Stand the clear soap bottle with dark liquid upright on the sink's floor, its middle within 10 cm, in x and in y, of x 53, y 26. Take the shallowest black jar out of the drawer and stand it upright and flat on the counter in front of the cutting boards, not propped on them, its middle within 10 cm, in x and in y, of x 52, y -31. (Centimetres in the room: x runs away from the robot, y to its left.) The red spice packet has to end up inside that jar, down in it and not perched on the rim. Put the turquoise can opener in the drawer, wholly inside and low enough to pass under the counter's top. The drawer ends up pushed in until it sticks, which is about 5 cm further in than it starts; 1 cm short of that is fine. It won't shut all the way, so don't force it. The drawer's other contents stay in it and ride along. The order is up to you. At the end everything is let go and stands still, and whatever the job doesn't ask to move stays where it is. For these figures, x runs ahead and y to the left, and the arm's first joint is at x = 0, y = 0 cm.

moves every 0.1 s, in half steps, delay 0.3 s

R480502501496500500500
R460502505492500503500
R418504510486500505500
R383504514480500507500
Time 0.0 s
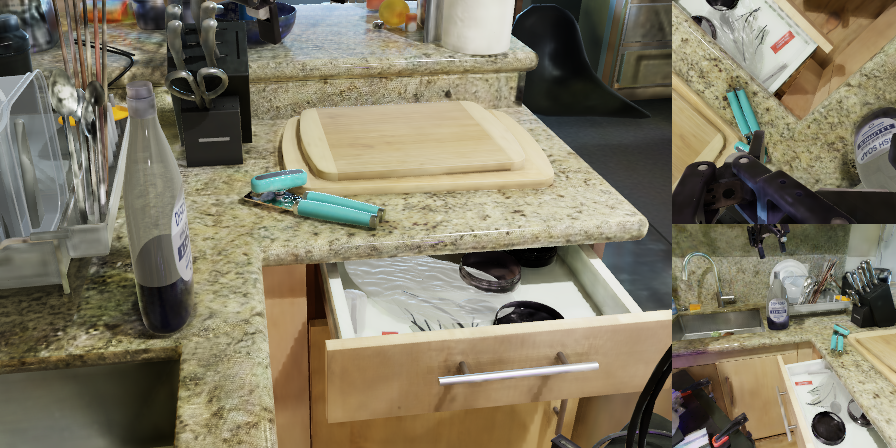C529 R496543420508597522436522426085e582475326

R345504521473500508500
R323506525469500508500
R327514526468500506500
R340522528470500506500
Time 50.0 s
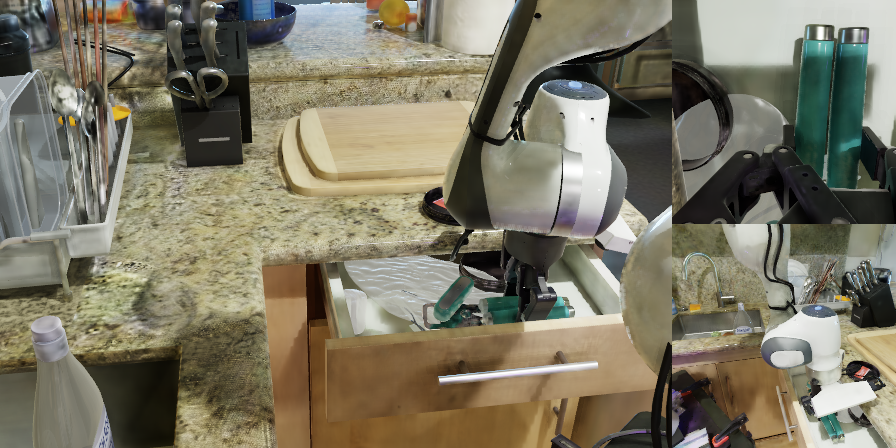C529 R565650456497599517513517402047e569494387

R499520516
R499518514
R499516514
R499516512
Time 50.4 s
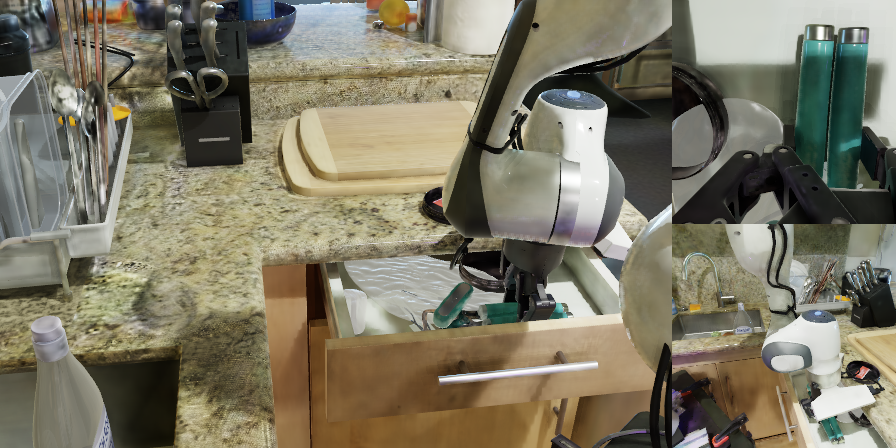C529 R565653456497599517513517402047e570495389

R501510508500498500514
R500504504500498500510
R500498502500500500510
hold
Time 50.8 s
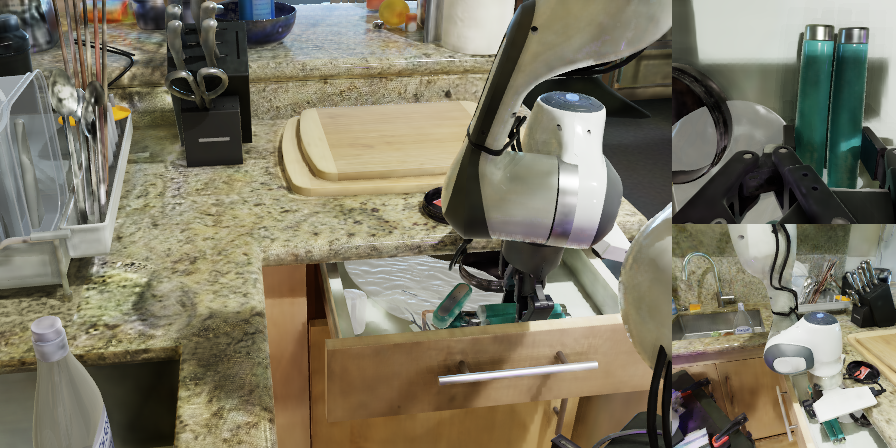C529 R565654458497599517513517402047e570497390

R500498494
R499500492
R499500490
R499500490
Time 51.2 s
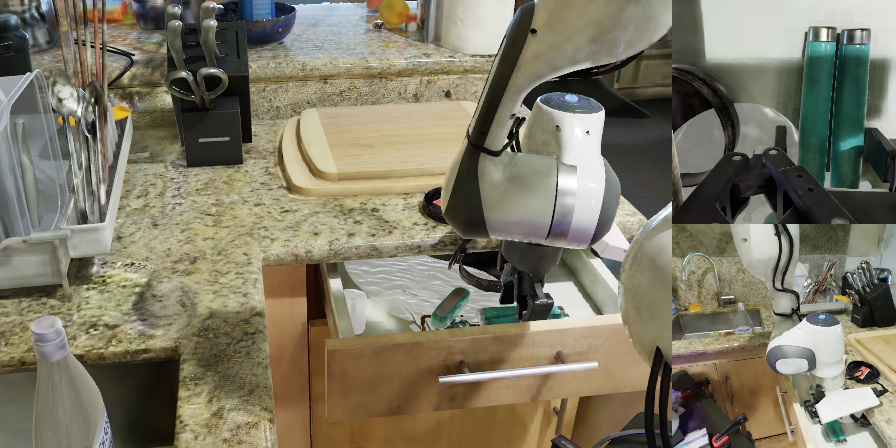C529 R565654459497598517514518403057e570497391

R499500490
R499500490
R499500490
R499500492
R500498494
R500498496
R498496498
R498496498
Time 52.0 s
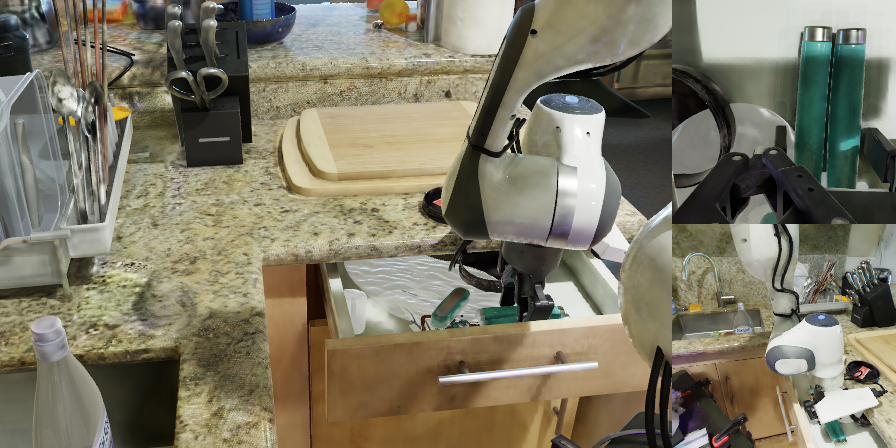C529 R565655458497599517514517402057e570497391

R498496500
R498496500
R500496500
hold
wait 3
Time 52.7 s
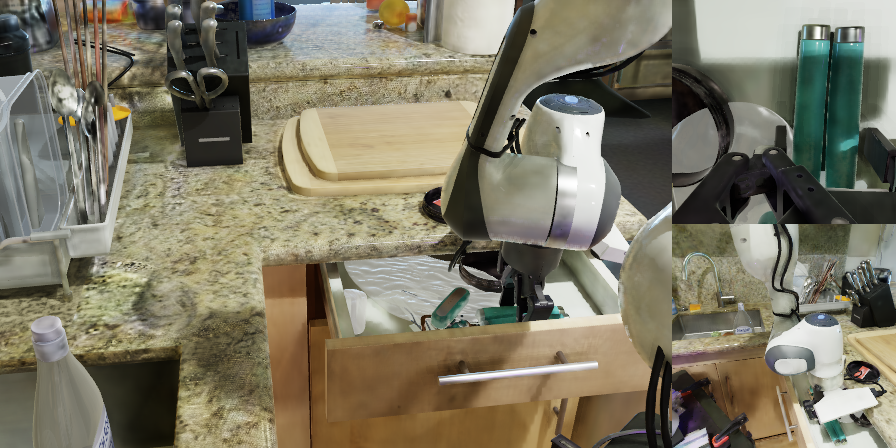C529 R565655458497599517513517402057e570497391

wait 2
R502480496
R502460494
R503436490
R503418488
R503402484
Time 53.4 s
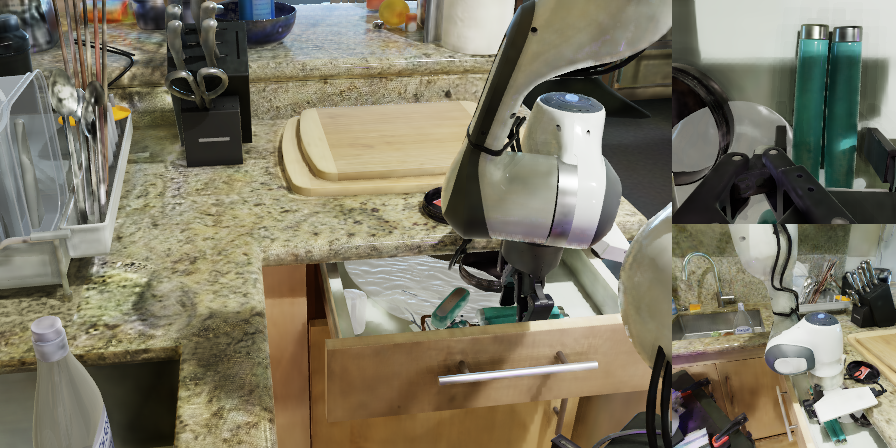C529 R565654458497599517513517402057e570496390

R503392482
R502386468500498500460
R501384456498498500460
R500412418494498498460
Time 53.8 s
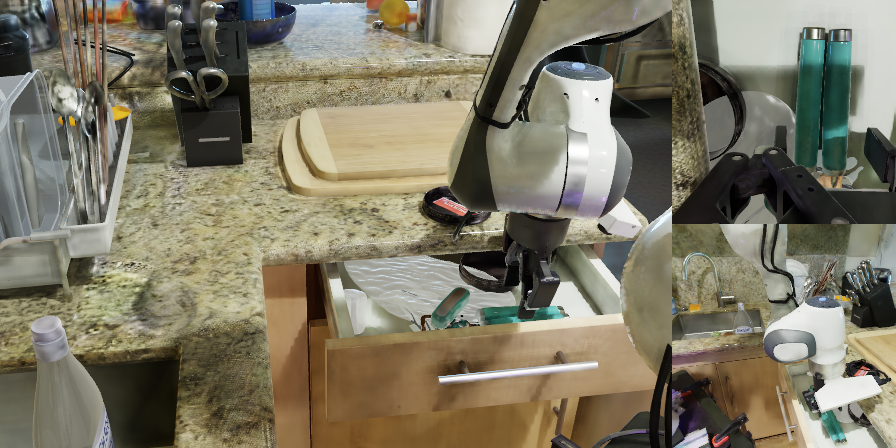C529 R565643457497599516513517402057e570490381

R498440386488500499460
R498470362484500497464
R497488352484500497473
R498498358484498497482
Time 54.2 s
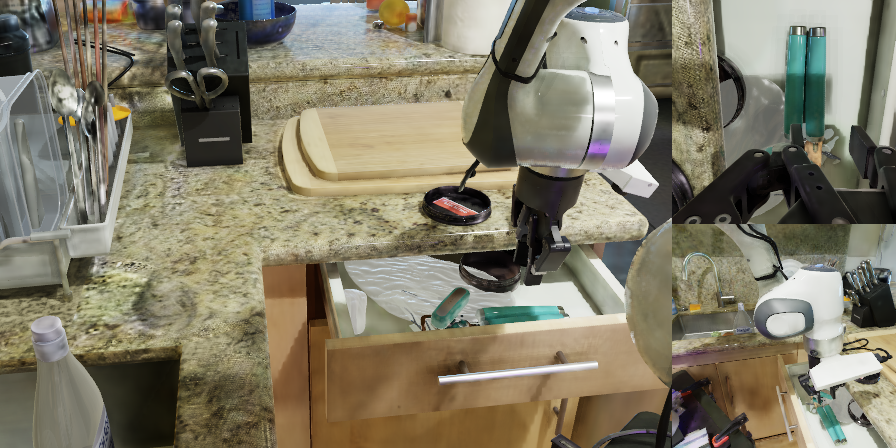C529 R565629450497599514514514402032e572481366

R498502364486498497491
R497522406490498499500
R496544446
R495562488
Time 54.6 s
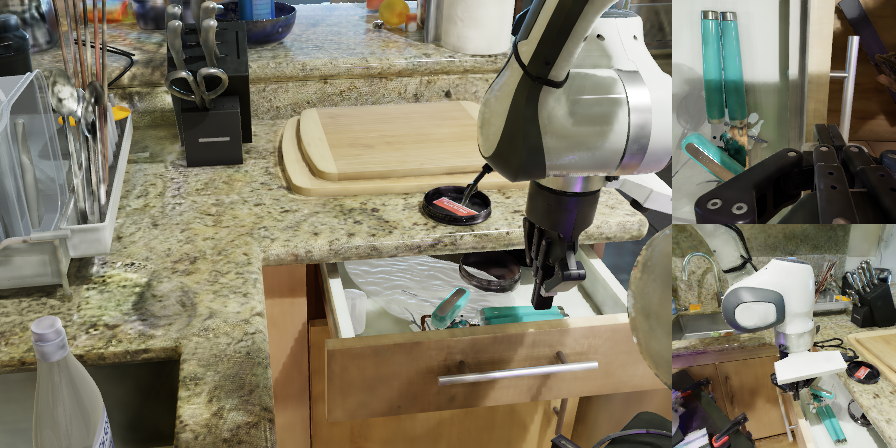C529 R565628429499600503514503401001e574476353

R495576518
R495568540
R496558552
R496538552
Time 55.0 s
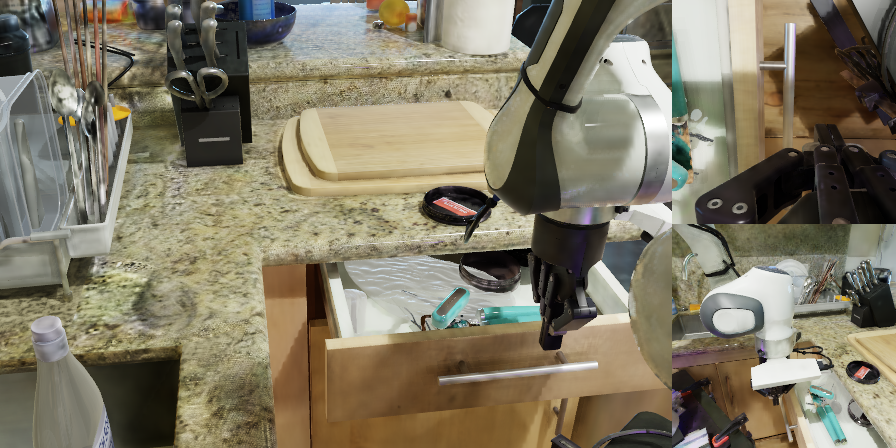C529 R565633417500600498515498401000e574476351

R493524549
R495514540506498500500
R494510534506498500500
R494508532506498502500
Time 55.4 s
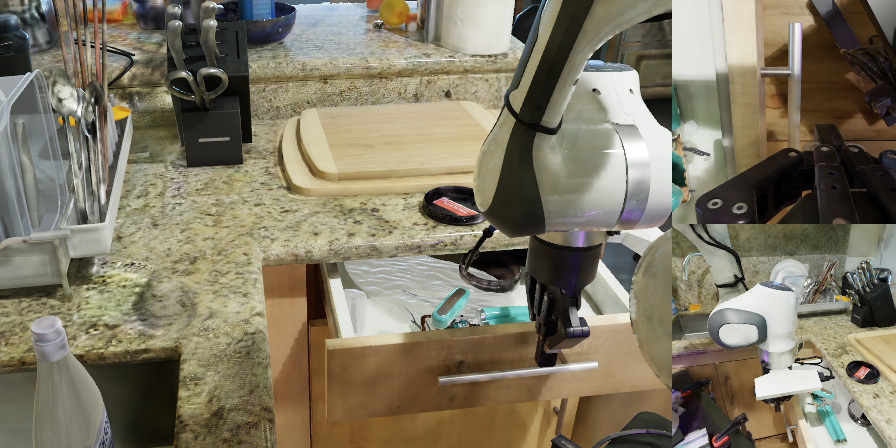C529 R565639418500600497514497401000e571478360

R498508526
R499508518
R501508510
R500504502
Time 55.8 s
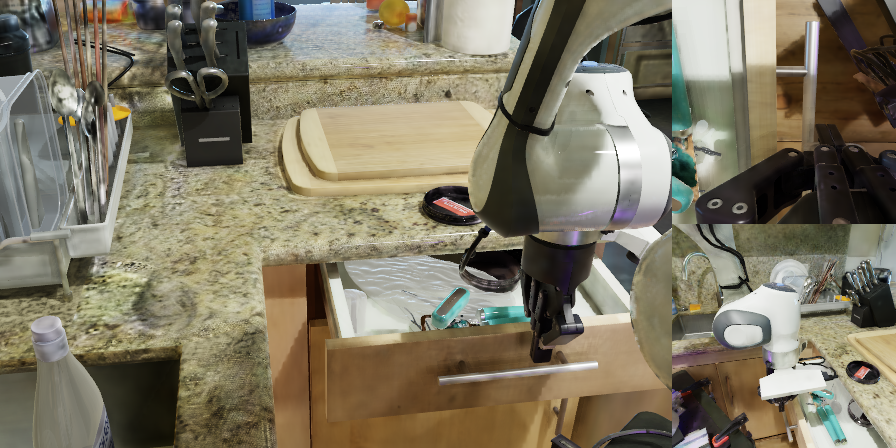C529 R564640421500600499514499401000e571479362

hold
hold
R502496498
R502496498
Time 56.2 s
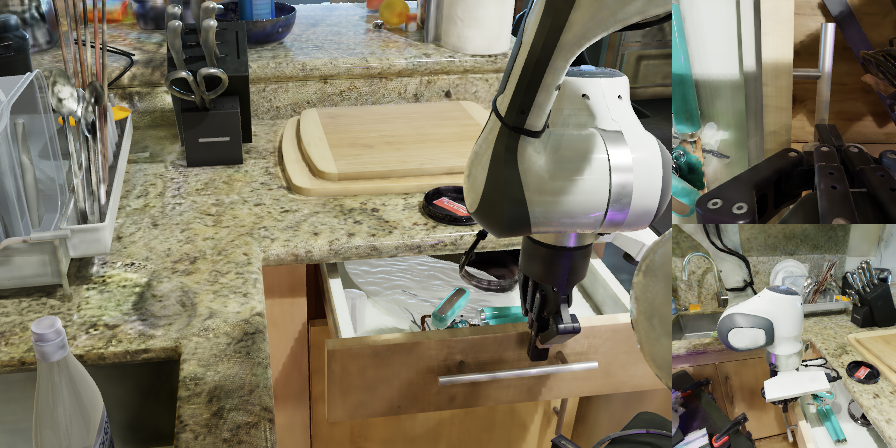C529 R564641423500600500515500401000e570480365

R502496498
R502496498
R500496498
R500496498
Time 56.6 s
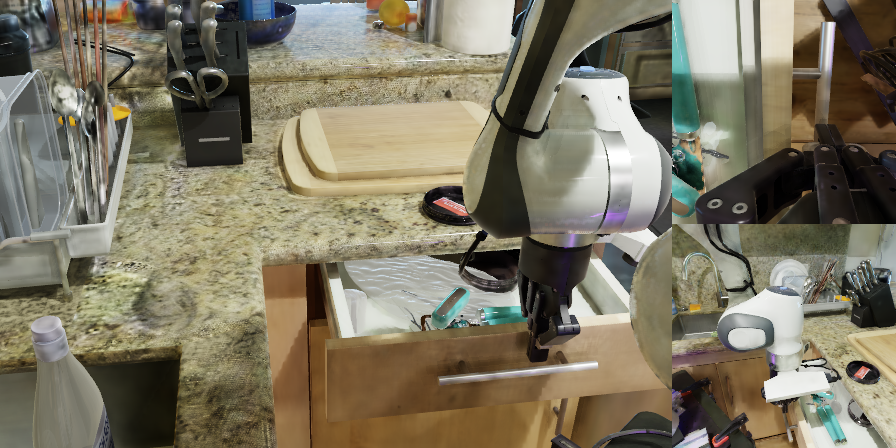C529 R564642423500600500515500401000e570480365

R500496498
R500496498
R500496498
R500496498
R500498496
R500498496
R500500494
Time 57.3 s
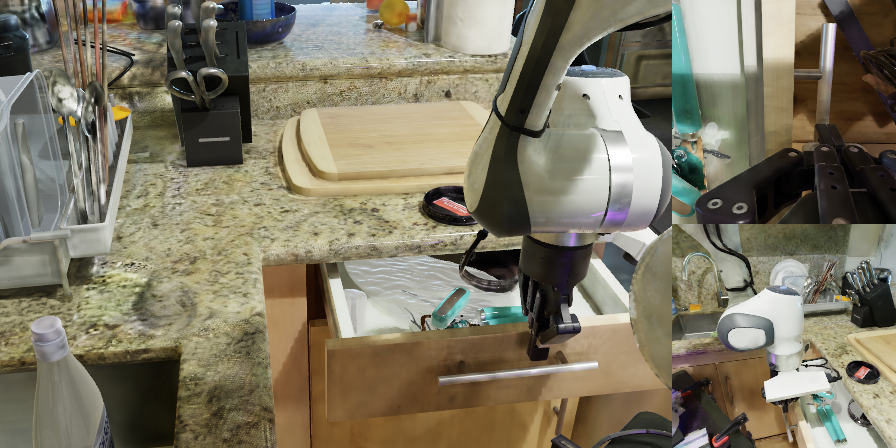C529 R564641424500600500515500401000e570480365

R500500496
hold
hold
hold
R499500510
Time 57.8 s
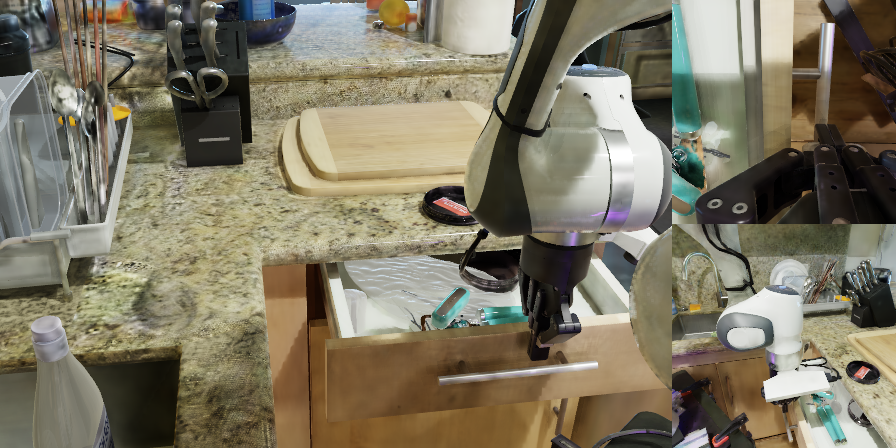C529 R564641423499600500515500401000e570480364

R497500520
R494500532
R493500543
R493502547
R493506547
R494510551
R492510561
R491510567
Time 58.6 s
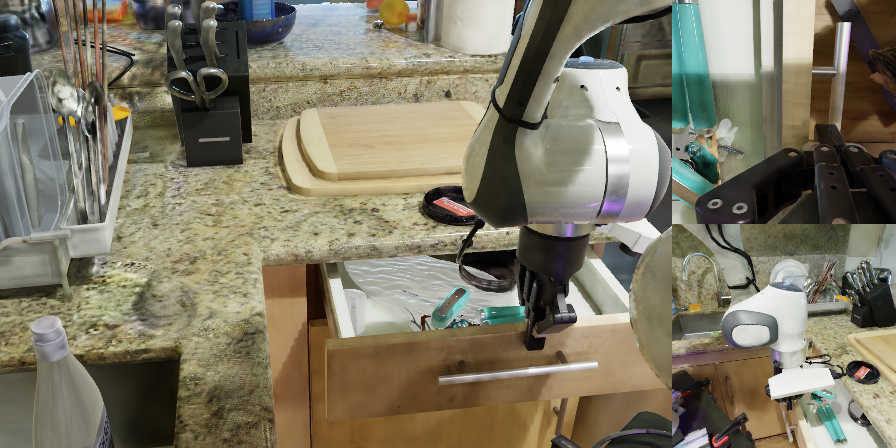C529 R563640426499600501515501401000e570480364

R491510569
R493510565
R492510559
R494510553
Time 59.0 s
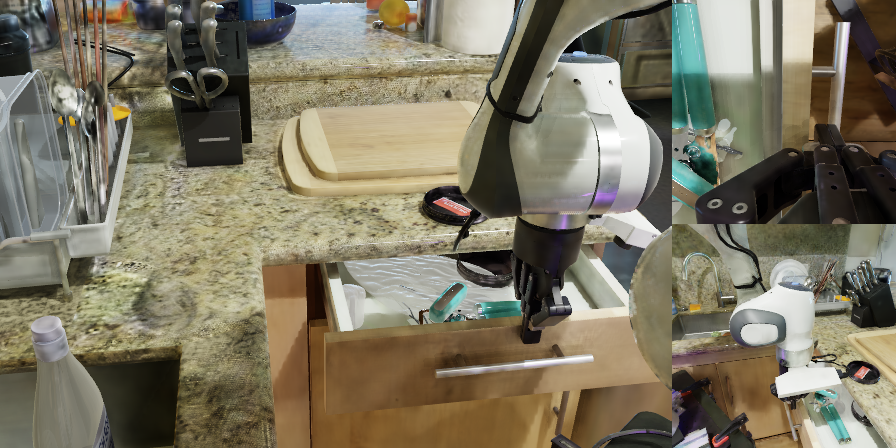C529 R563640430499600500515500401000e570481366

R493510549
R495510546
R495510546
R495510546
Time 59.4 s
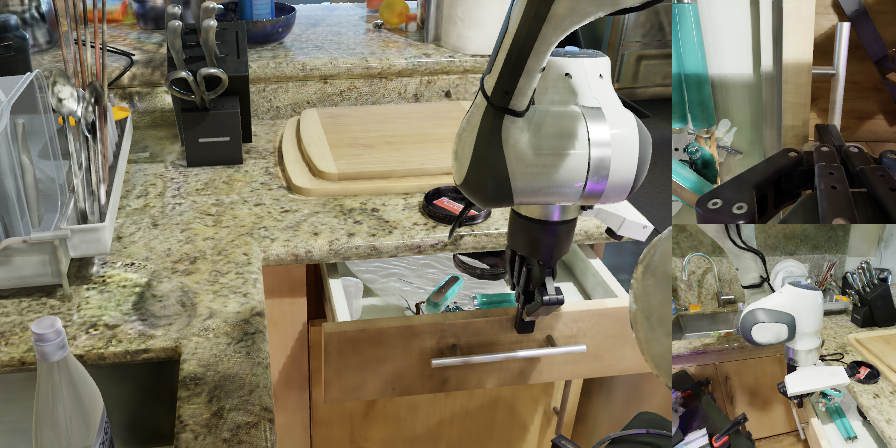C529 R562640435499600500515500401000e569482369

R495510548
R495510542
R497510536
R496510532
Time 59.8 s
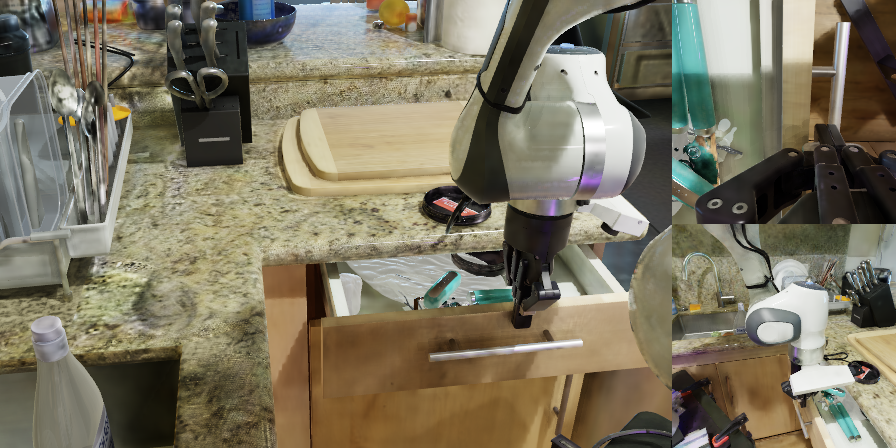C529 R561640437499600500515500401000e569483370

R498510528
R498510526
R498510526
R498510526
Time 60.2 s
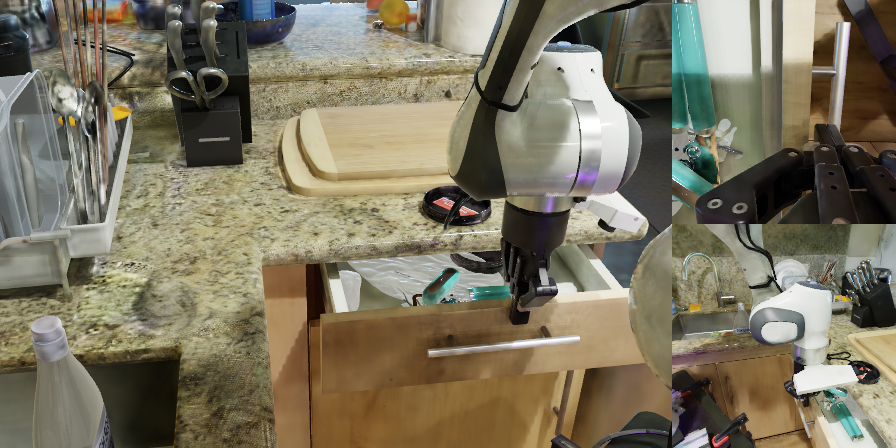C529 R561640439499600500515500401000e568483371

R498510526
R498510526
R501504508
R503500490
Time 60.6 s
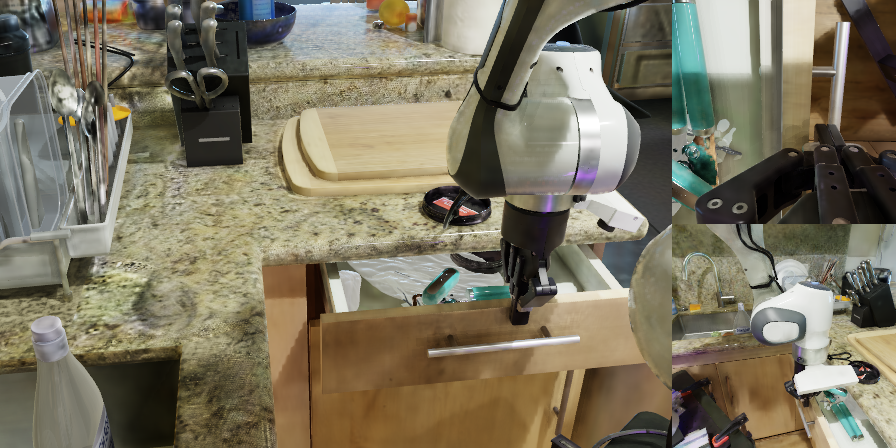C529 R561640439499600499515499401000e568483371

R506490471
R507480451
R510448443
R510416437
R510382445502500498540
R509360451500502498540
R507372457500502498540
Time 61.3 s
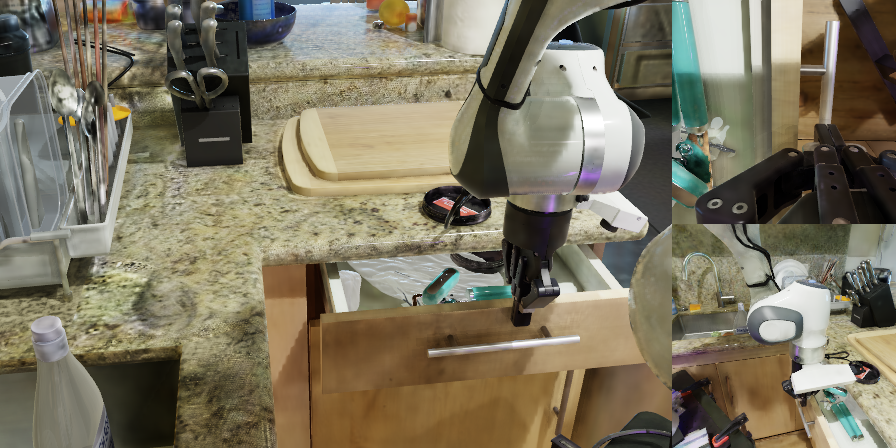C529 R561638437499600499515500401000e569482367

R505396460500502498540
R507438461500502498540
R507474463498504498540
R510498467498504498540
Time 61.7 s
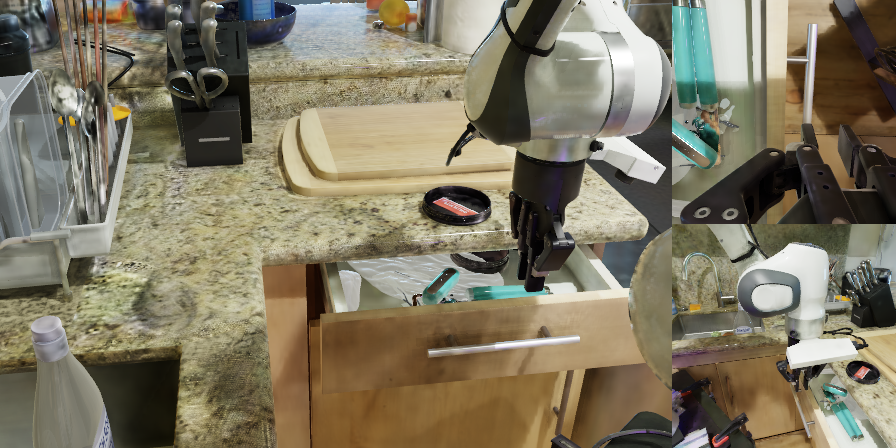C529 R562620435499600500516500401024e574476351

R510508471496504496540
R508508473496502496532
R508508477496502496524
R505504482498502498516
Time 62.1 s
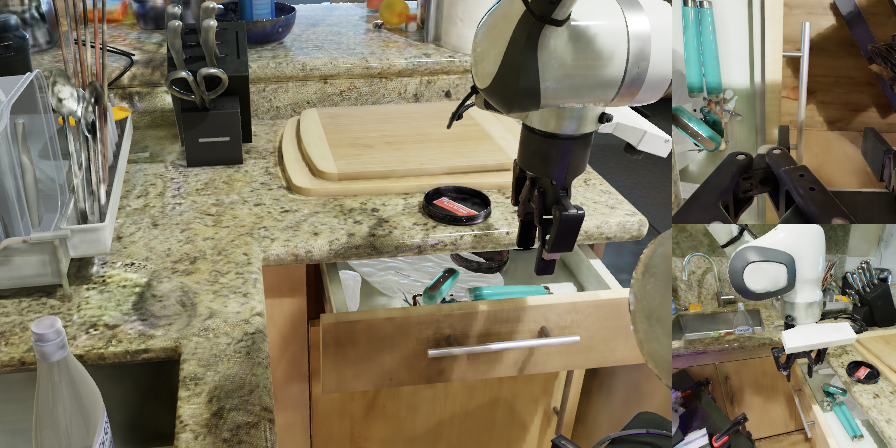C529 R561614433499600501516502401057e576474342

R501502486500502500507
R497498492
R498496496
R498496500
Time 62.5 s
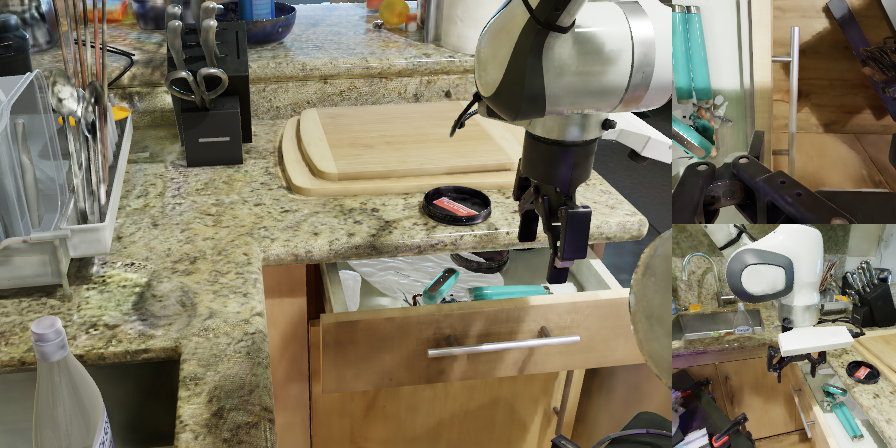C529 R563615431500600500515500401086e577474342

hold
hold
hold
hold
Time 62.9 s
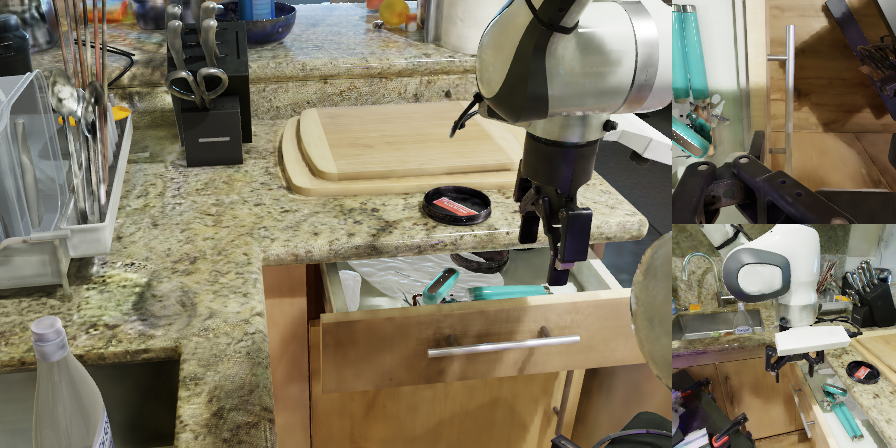C529 R563615430500600500515500401085e577474341

hold
hold
hold
hold
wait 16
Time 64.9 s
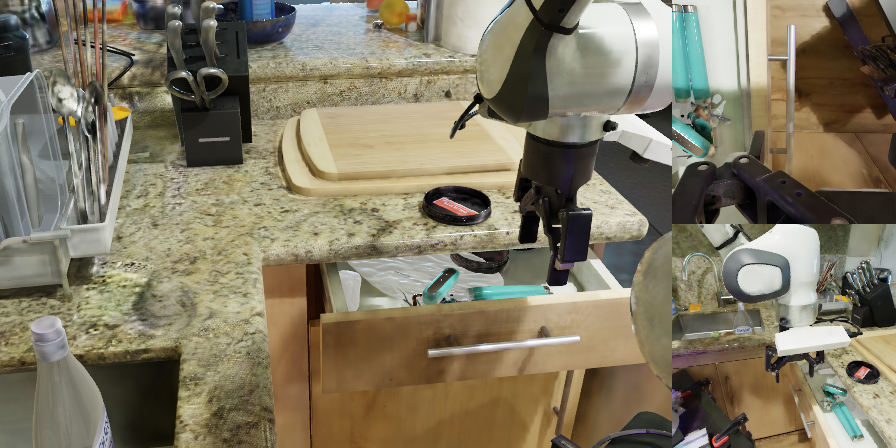C529 R563615430500600500515500401085e577474341

done
